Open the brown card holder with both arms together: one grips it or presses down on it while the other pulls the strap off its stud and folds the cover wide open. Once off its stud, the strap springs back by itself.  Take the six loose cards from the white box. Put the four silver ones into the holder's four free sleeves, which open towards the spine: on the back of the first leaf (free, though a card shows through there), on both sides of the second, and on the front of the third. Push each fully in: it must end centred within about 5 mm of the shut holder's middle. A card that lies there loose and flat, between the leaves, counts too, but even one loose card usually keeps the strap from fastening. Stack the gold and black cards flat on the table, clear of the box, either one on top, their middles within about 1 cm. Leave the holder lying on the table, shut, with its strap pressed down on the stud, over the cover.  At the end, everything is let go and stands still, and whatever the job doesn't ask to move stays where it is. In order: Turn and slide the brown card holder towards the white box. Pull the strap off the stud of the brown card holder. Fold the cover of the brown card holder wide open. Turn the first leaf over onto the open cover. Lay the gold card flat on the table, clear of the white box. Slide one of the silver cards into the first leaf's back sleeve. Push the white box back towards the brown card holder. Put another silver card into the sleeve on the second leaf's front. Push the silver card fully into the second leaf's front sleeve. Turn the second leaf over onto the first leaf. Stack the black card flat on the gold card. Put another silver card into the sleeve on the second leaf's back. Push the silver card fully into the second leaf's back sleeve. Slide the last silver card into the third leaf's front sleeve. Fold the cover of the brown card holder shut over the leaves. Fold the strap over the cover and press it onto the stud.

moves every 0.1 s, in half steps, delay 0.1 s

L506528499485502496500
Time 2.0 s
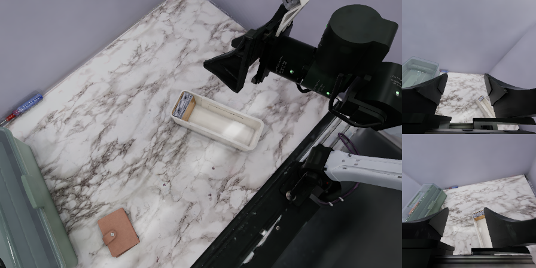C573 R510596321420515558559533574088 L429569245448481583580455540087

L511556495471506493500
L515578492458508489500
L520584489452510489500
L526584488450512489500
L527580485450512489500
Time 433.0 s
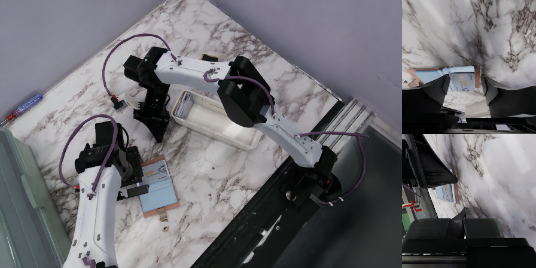C573 R465686302468564430481568571000 L457688277490600501471496596072

R504514439 L494470534564500519500
R505498437 L494470534562500520500
R499498455505498505500 L494474534549498517507
R492492465506498507500 L496474534549498517500
R489486478508500506500 L495474532551498516500
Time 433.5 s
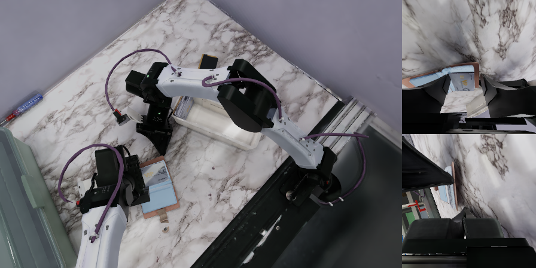C573 R468688292471562427483571568000 L457685277482595527473469591069

R493478481508500506500 L496472528560498518500
R495470479507498504500 L496472528562498520500
R493472481507498504500 L497474530551498516507
R496474483505498505500 L496476528549498515500
R498476484505498503500 L496476528546498513500
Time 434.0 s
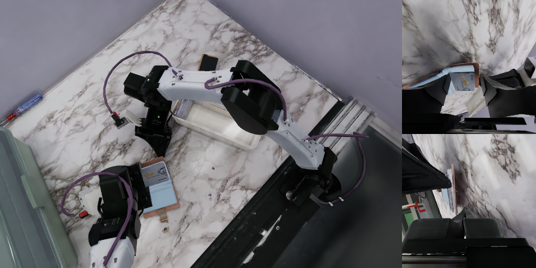C573 R468686290469562428482570569000 L457683276475584549477446581068

R500478484 L497478521546498513507
R498476482505498503500 L498478517546498513500
R499474480 L498478517546498513507
R499472478 L499476515546498513500
R497476480 L497478515536498512507
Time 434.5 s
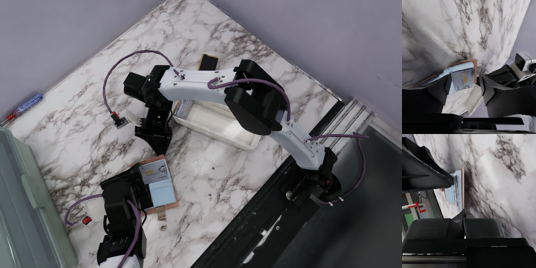C573 R468683289469562428482570569000 L457681277471570565480429568064

R498482482 L499480515527498510500
R498488484 L499482515518498506507
R499490486 L499484515515500504500
R497490488 L499484513514500505500
R497488488 L499484513514500505507
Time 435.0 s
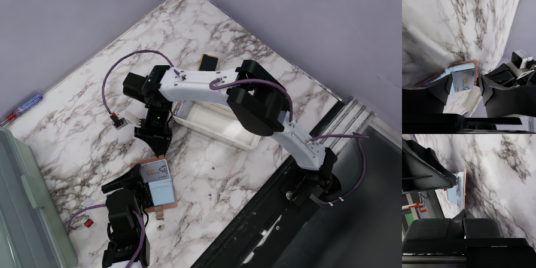C573 R468682288469562428482570569000 L457681277469565570482424562061

R498490490 L499484513513500503500
R499492494 L499484513511500503500
L499484513511500502507
R501504504 L498486511509500502500
R501508506 L500488508506502501500
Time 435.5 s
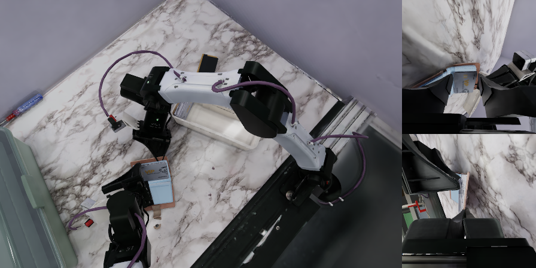C573 R468680286469563429480569569000 L457680278467561572483421559058

R501506504 L501492504
R499504504
R499504504
R500504502
R500504502
R500504502
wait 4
L502500500500500500514
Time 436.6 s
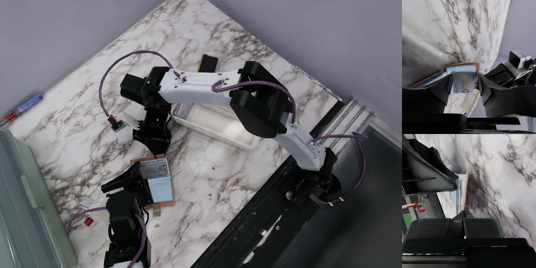C573 R468680286469563429480569570000 L457679278467559573483420557057

L500500500500500500511
L500500500500500500508
hold
hold
hold
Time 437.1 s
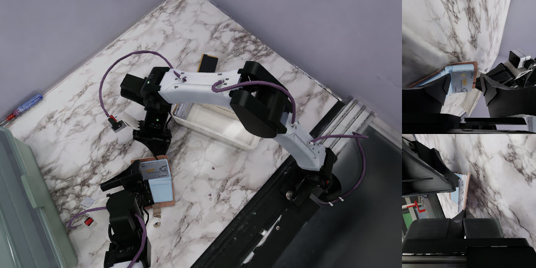C573 R468680286469563429480569570000 L457679278468559574483420557069

L507494488500512498500
L515488476501524496500
L523482466503534495500
L526474461505540495500
L528480446505532497500
L530488427501524498500
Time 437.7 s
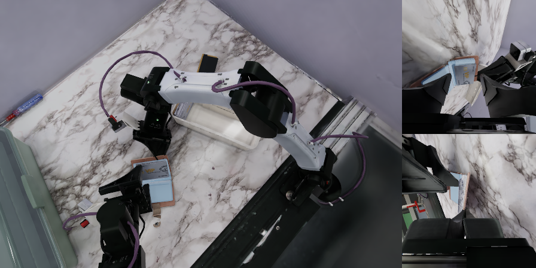C573 R468680286469563429480569570000 L459677274479559578488419558069

L528498419500514498500
L520510429500508500481
L513526441500506500481
L509532459496504499486
L504532472498502500482
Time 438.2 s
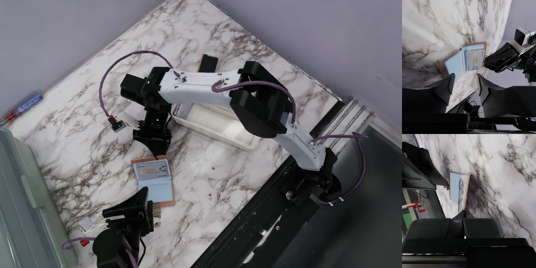C573 R468680286469563429480569570000 L463678260485559579491419559051

L502522489502502501483
L501518494504502501487
L500526492502502501481
L500526492500502500482
L498526492500500502487
